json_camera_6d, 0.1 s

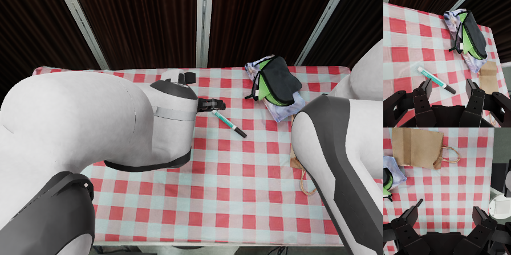R 265 32 617, 0 38 93, -8 92 -38, 85. L 64 -61 847, 65 -1 76, 75 -4 -65, 54. Camera 895, -1 -39 -92
{"right": {"position": [0.265, 0.032, 0.617], "rotation": [0.996, 0.077, -0.034, -0.084, 0.922, -0.378], "gripper": 0.085}, "left": {"position": [0.064, -0.061, 0.847], "rotation": [-0.035, -0.999, 0.015, 0.755, -0.036, -0.655], "gripper": 0.054}}

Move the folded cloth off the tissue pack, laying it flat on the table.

{"right": {"position": [0.265, 0.032, 0.617], "rotation": [0.996, 0.077, -0.034, -0.084, 0.922, -0.378], "gripper": 0.085}, "left": {"position": [0.105, -0.073, 0.882], "rotation": [-0.191, -0.975, 0.113, 0.673, -0.214, -0.708], "gripper": 0.054}}
